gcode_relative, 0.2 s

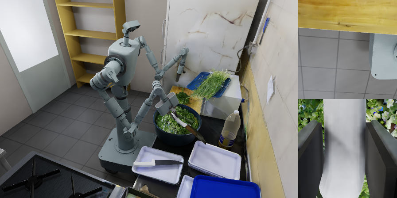R 477 -266 219, 43 14 -89, -62 -67 -41, 24. L 429 411 175, -18 -1 -98, -1 -100 1, 88. Base. Head -17 49. Camera 528 -1262 1045, -19 80 -56, 97 24 0

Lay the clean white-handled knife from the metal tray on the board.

T1 G91 G1 X5.7 Y52.1 Z5.8 A-0.8 B-1.0 C5.7 S0.0
